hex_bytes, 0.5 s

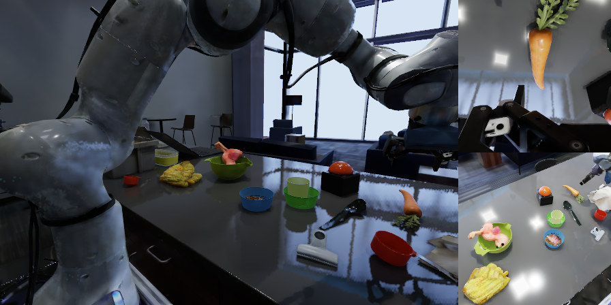R 505 180 594, 23 87 44, -89 1 45, 84. Camera 345, 0 21 98, 100 2 0

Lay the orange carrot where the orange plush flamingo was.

8097F87FA8067F6800000
